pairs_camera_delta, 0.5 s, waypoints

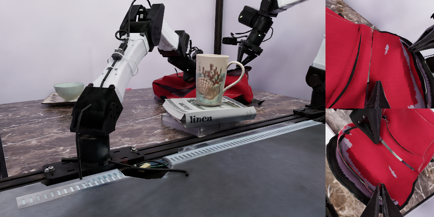R 307 -175 1149, -45 85 29, -6 -35 94, 8. L 180 -119 1147, 75 37 55, 66 -35 -66, 0. Camera 269, -1 -97 -25

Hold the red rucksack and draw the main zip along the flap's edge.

R: position x=-23 y=+5 z=-37 rotation rx=-5.6 ry=-2.3 rz=+4.6 grip=-8 | L: position x=+8 y=+10 z=-1 rotation rx=+0.0 ry=-0.6 rz=+1.3
